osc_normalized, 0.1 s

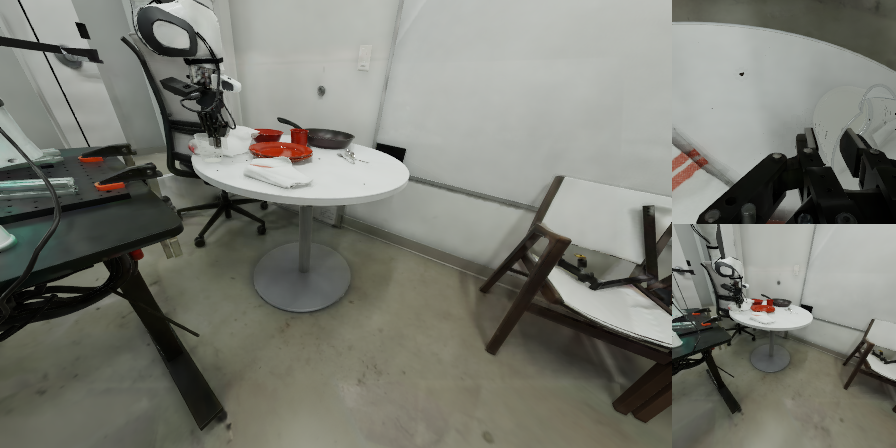R 431 77 68, -1 12 -99, -10 99 12, 26. Camera 93 -708 257, 69 50 -52, 63 -77 11

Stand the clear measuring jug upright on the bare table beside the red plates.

[0.000, 0.000, 0.000, 0.000, 0.000, 0.000, 1.00]
